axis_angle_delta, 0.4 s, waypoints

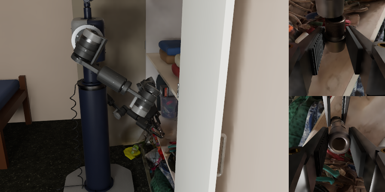R 406 -100 161, 38 30 -87, 70 52 49, 25. L 442 -65 61, 68 -64 -36, -72 -50 -47, 25. Camera 80 -1768 977, 13 93 -34, 99 -14 0

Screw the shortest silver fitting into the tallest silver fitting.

right position: 0.0 0.0 -0.9; rotation: 0.22 0.21 -0.95 0.4; gripper: 0.7
left position: -0.2 0.2 -0.3; rotation: 0.89 0.46 -0.02 0.7; gripper: 0.8
